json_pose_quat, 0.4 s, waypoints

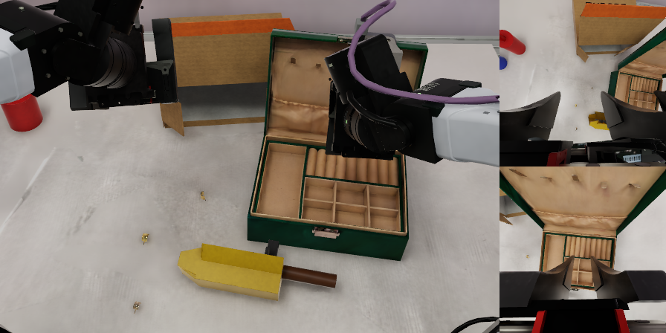R 320 -150 138, 78 0 -62, -2 -100 -2, 35. L 327 147 211, 76 -6 -65, 2 -99 12, 82. Camera -246 -5 699, 67 0 -74, 1 -100 1
{"right": {"position": [0.320, -0.150, 0.138], "rotation": [0.004, -0.900, 0.011, -0.435], "gripper": 0.035}, "left": {"position": [0.327, 0.147, 0.211], "rotation": [0.050, 0.908, 0.032, 0.414], "gripper": 0.082}}

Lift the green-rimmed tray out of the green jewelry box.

{"right": {"position": [0.295, -0.150, 0.099], "rotation": [-0.045, -0.906, 0.084, -0.412], "gripper": 0.026}}
